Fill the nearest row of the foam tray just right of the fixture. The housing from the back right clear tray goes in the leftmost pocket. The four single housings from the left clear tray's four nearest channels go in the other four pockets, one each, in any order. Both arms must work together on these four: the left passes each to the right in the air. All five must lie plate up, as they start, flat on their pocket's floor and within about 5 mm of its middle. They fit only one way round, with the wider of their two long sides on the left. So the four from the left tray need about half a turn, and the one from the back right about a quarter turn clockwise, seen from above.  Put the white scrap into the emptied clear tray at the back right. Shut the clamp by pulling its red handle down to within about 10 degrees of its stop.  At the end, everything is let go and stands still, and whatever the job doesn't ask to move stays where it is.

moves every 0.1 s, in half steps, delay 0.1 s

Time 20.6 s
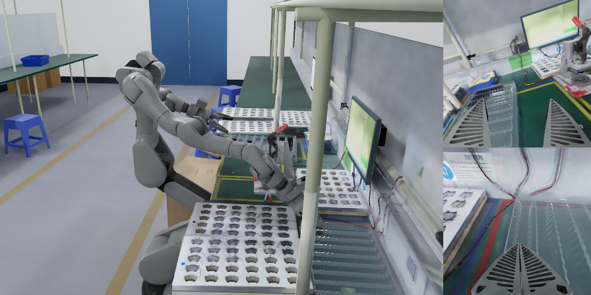C520 R595698572570572502502501400000e473612624 L510653757593536490479527406119e376592825

R486502502498488502500
R492504499498492500500
R496504496
R496504498
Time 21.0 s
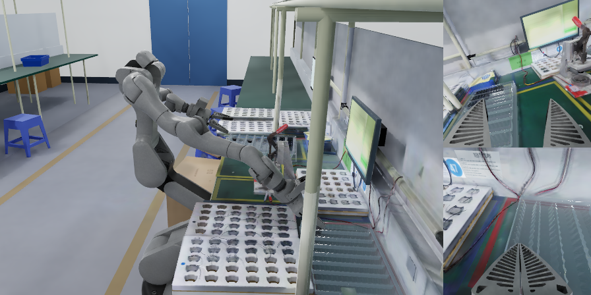C520 R593698573569572506508501400000e473612622 L510653757593536490479527406119e376592825

R496504498
R496504500
R498504500
R498504500
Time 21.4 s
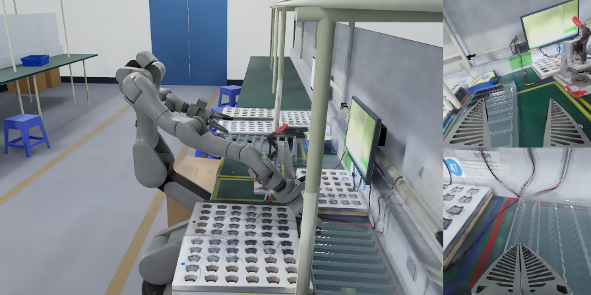C520 R593698573570572506508500400000e473612622 L510653757593536490479527406119e376592825

hold
hold
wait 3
R502490500
R504478500
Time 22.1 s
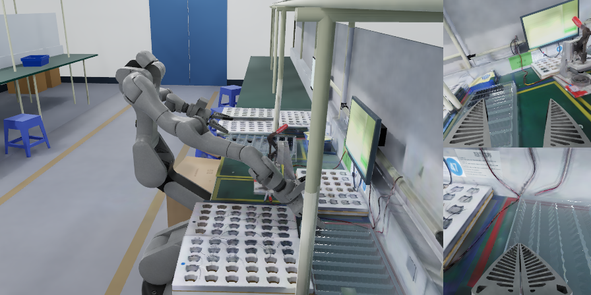C520 R593698573569572506508500400000e473612622 L510653757593536490479527406119e376592825

R502466502496496502533
R496462502492490503533
R492474503485482506522
R488488499477476509500
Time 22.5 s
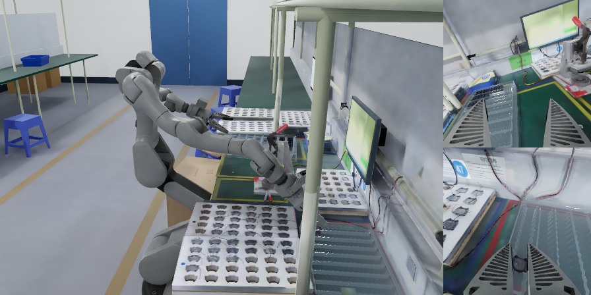C520 R592692573567574506514496401031e472613623 L510653757593536490479527406119e376592825

R492486501475474509500
R492482501475474509500
R494480501475474507500
R494482501475474507500
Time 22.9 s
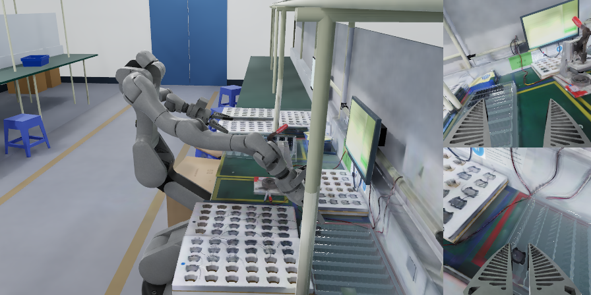C520 R589691573559580503532480407032e471615623 L510653757593536490479527406119e376592825

R490488501475472509500
R490486501475472509500
R492484501475474509500
R490488503477474509500
